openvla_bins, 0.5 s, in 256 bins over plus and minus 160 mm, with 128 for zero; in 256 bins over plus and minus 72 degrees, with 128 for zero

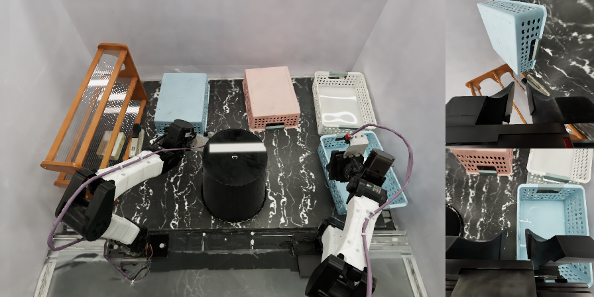R 378 56 902, -7 -41 91, 99 -11 3, 43. L -181 -60 979, -1 -40 92, 2 92 40, 25. Camera 940, -2 -51 -86

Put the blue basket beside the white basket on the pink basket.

130 136 151 128 127 128 125 128 128 128 128 128 128 75
